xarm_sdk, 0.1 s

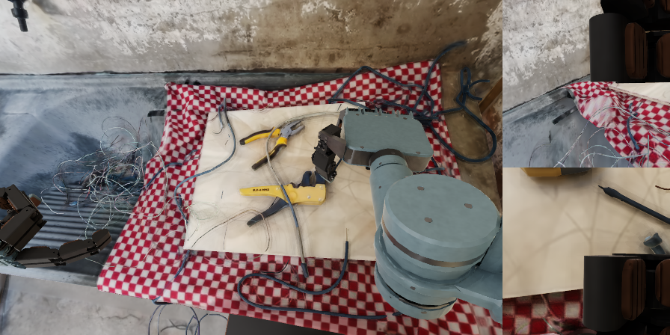R 517 -64 142, -32 19 -93, -83 42 37, 82, tips -75 -63 116, -94 -152 119, -77 -176 113, -14 -81 61, 5 -92 53. L 362 428 205, 93 2 -35, 2 -100 -2, 147, tips -81 47 121, -118 210 87, -92 222 82, -12 82 61, 8 92 53. Camera 292 -9 604, 39 21 -90, 16 -97 -16
right.set_servo_cartesian([517.0, -63.8, 141.9, 158.0, 1.5, -117.4])
right.set_gripper_position(480)
right.move_thumb(-75.5, -63.2, 115.6)
right.move_index(-94.0, -151.9, 118.7)
right.move_middle(-76.7, -176.3, 112.9)
right.move_ring(-14.2, -81.4, 61.1)
right.move_little(5.4, -91.8, 52.8)
left.set_servo_cartesian([361.5, 428.5, 204.5, -176.2, -69.2, -2.7])
left.set_gripper_position(848)
left.move_thumb(-80.8, 46.9, 120.7)
left.move_index(-118.0, 210.2, 86.7)
left.move_middle(-92.4, 222.3, 82.1)
left.move_ring(-12.1, 82.4, 61.0)
left.move_little(8.3, 91.6, 52.6)

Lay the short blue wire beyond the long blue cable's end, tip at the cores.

right.set_servo_cartesian([513.5, -63.6, 141.6, 157.7, 1.9, -114.3])
right.set_gripper_position(469)
right.move_thumb(-75.2, -63.1, 115.6)
right.move_index(-94.1, -151.9, 118.7)
right.move_middle(-76.5, -176.0, 113.0)
right.move_ring(-14.2, -81.6, 61.6)
left.move_little(8.3, 91.7, 52.8)
